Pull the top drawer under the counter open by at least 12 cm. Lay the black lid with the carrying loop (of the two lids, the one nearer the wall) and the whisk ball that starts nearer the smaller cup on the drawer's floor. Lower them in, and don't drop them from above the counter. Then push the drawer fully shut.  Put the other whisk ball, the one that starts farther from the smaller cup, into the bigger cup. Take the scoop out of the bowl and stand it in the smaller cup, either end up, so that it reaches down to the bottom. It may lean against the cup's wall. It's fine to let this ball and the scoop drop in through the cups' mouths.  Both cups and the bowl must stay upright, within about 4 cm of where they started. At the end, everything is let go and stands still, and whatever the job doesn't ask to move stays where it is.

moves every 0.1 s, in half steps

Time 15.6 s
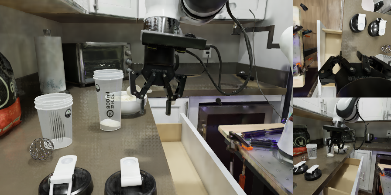C515 R503546365493598481402490484062e608420390

R445524440507496488500
R446524438508494486500
R439522430510494487500
R452524439508494486500
R451526437508496486500
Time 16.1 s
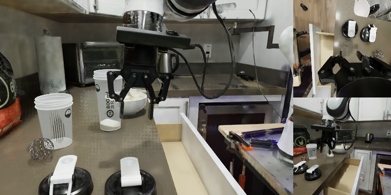C515 R492545355493599485402490482062e598423386

R449526437508496486500
R441524431510494487500
R453526442508496486500
R450528438508496486500
R447530436508496486500
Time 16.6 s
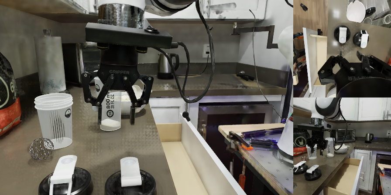C515 R482544344493599490402491480062e589426382

R441528431511494485500
R454530440508496486500
R450530438508496486500
R449532437510496487500
R446530438511494485500
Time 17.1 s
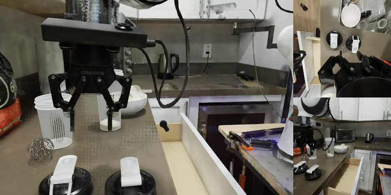C515 R472543334494600494403493478062e580432377

R451530441510496487500
R459544451508496486500
R468556463505498487500
R478562473505498487500
R486562480505498487500
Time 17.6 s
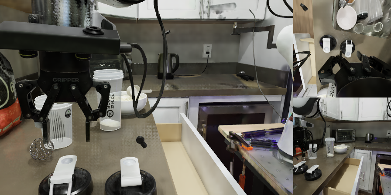C515 R464545326495600497403494476062e573438372

R491556483505498487500
R495550485505498487500
R497548485504498489500
R498548487504498489500
R498548487504498489500
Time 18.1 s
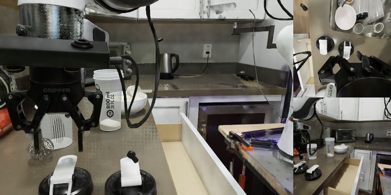C515 R462548324495600498403495476062e569442370

R502544489503498488500
R504540493503498488500
R506538497503498488500
R510536499503498488500
R511536497503498488500
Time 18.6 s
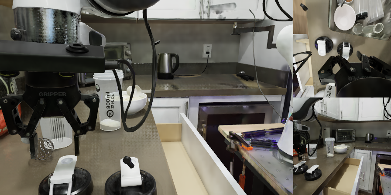C515 R461549323495600499403495476062e568443370

R513536498503498488500
R508532498502498489500
R503522495501498494500
R501510494
R501500494
